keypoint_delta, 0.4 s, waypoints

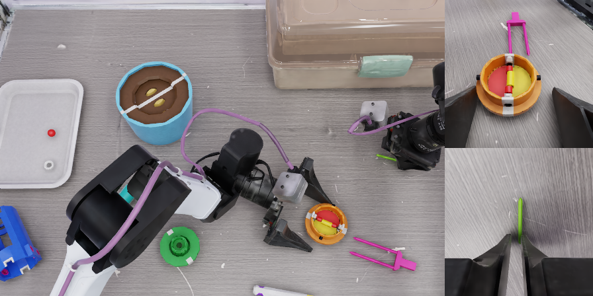R 312 839 361, -37 92 11, 31 1 95, 14. L 139 838 239, 89 11 -44, -44 -2 -90, 90. Camera 856, -3 90 42, 100 4 0

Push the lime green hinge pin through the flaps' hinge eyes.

R524505495450470515451467524 L510496500505501505500495508
